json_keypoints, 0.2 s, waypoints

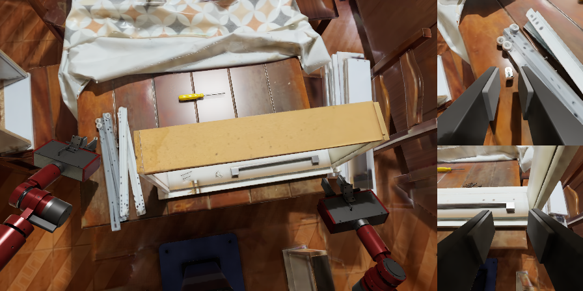R 325 -400 113, 81 2 -59, 2 -100 0, 38. L 561 293 38, 60 -33 -73, -45 -89 3, 21. Camera 260 8 984, 24 -11 -96, -16 -98 7
{"right": {"points": [228.4, -402.5, 184.4, 324.4, -371.2, 113.4, 325.8, -428.8, 113.3]}, "left": {"points": [489.1, 332.9, 124.7, 551.9, 274.7, 38.2, 570.4, 310.9, 36.8]}}

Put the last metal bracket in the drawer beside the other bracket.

{"right": {"points": [228.4, -402.5, 184.4, 324.3, -371.6, 113.3, 325.7, -428.2, 113.2]}, "left": {"points": [498.2, 327.0, 117.6, 561.0, 268.7, 31.2, 579.6, 304.8, 29.9]}}
